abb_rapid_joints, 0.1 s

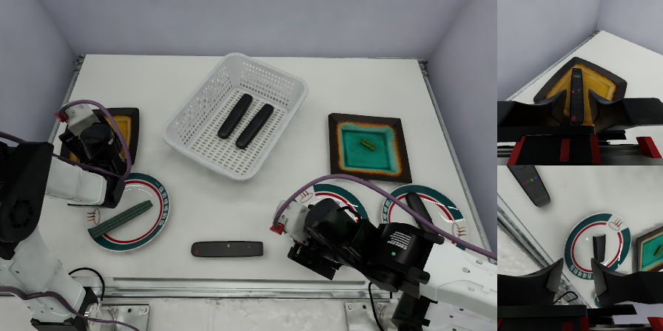R joints 54 59 31 -34 7 -13, 149 -151 70, 36 30 -88, 87 -45 20, 58. L joints -2 111 35 60 -41 -11, 426 392 71, 75 62 -21, 64 -77 0, 47. Camera 1 5 707, 47 -1 -88, -2 -100 1
T_ROB_R: MoveAbsJ [53.6,59.4,31.1,-34.0,6.8,-13.3], vmax, fine, tool0;
T_ROB_R: g_MoveTo 57.9;
T_ROB_L: MoveAbsJ [-2.2,111.0,34.9,60.5,-41.0,-10.5], vmax, fine, tool0;
T_ROB_L: g_MoveTo 47.0;

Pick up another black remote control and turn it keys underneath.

T_ROB_R: MoveAbsJ [58.1,72.5,41.1,-34.7,10.2,-11.9], vmax, fine, tool0;
T_ROB_R: g_MoveTo 58.1;
T_ROB_L: g_MoveTo 47.3;
